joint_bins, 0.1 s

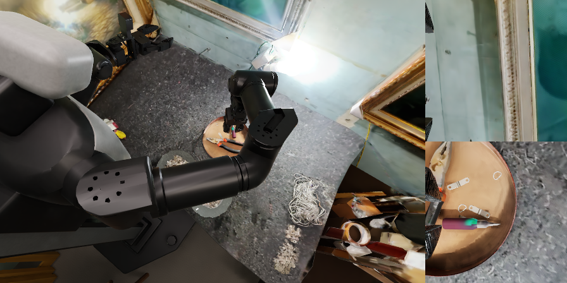R joints -84 -40 98 -81 -94 73 -7, 438 -234 65, -2 2 -100, 65 -76 -3, 27. L joints -2 9 2 -121 10 42 -5, 597 225 243, 96 -14 -23, -15 -99 0, 92. Camera 58 -395 951, 30 21 -93, 57 -82 0

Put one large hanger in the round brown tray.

130 116 126 109 117 129 118 74 128 128 128 128 128 128 128 255
